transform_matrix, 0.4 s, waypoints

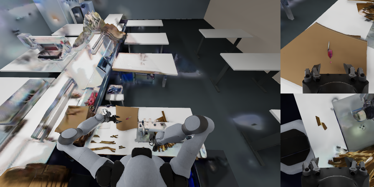R 248 -116 107, 4 12 -99, 95 -32 0, 70. L 543 272 93, 35 -57 -75, -85 -53 0, 64. Camera -42 -5 1266, 65 3 -76, 3 -100 -2
right matrix: 0.313 0.949 0.037 0.248 0.942 -0.315 0.118 -0.116 0.124 -0.002 -0.992 0.107; gripper: 0.070
left matrix: 0.397 -0.849 0.350 0.543 -0.631 -0.529 -0.568 0.272 0.667 0.004 -0.745 0.093; gripper: 0.064

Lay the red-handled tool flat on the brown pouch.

right matrix: 0.314 0.949 0.037 0.248 0.941 -0.316 0.119 -0.116 0.125 -0.003 -0.992 0.107
left matrix: 0.391 -0.848 0.357 0.538 -0.630 -0.530 -0.568 0.277 0.670 -0.003 -0.742 0.104; gripper: 0.070
